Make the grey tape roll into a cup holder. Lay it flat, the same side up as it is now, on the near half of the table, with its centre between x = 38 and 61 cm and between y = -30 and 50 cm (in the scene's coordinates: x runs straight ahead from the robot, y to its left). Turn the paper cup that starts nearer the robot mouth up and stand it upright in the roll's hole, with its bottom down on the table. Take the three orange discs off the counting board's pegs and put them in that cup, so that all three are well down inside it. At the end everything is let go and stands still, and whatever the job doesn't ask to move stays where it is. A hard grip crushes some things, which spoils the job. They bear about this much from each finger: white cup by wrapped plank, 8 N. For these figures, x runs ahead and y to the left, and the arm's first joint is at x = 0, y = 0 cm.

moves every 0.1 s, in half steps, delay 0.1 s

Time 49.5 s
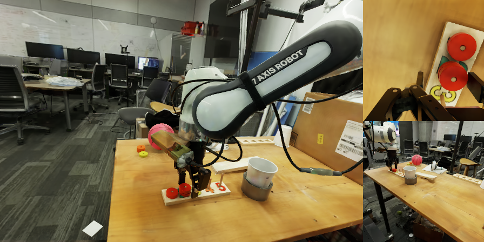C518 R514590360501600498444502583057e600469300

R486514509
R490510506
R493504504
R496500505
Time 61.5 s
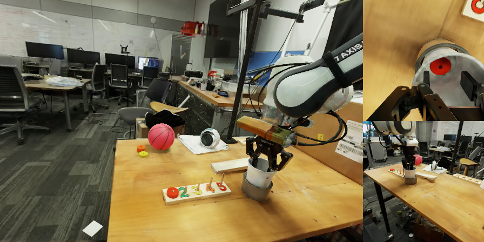C518 R572577372500600500441500581042e620454279

hold
hold
hold
hold
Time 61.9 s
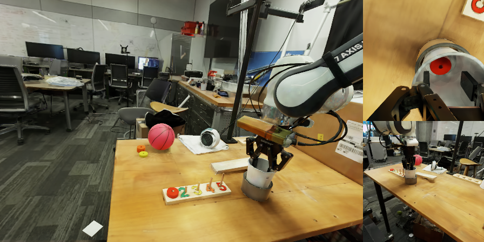C518 R572577372500600500442500581042e620454279

hold
R498472501
R498444501
R493400500500500500515
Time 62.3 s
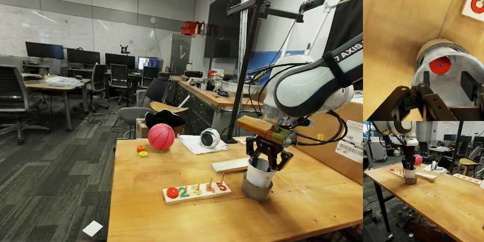C518 R572575373500600501442499581042e621454277

R487366494497500499515
R459394484496500500511
R432440475
R410488467492502503500
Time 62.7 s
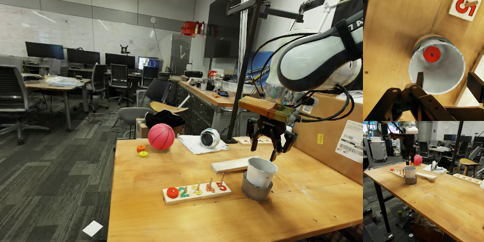C518 R568560373501600504441498581057e621453272

R424512470491502501500
R423522476491502501500
R420524482491502501500
R409526487494502502500
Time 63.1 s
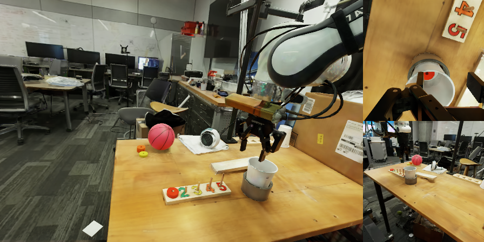C518 R557562368501600502442499581057e619453273

R424522492
R420524494
R414524495
R404526495
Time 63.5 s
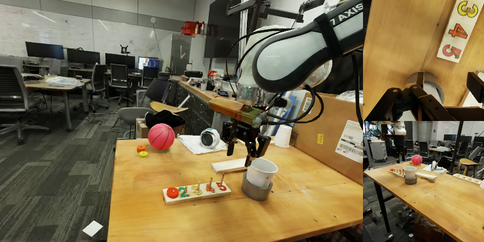C518 R547565365501600501442500582057e616455278

R420522497
R415524497
R412524496
R401526494
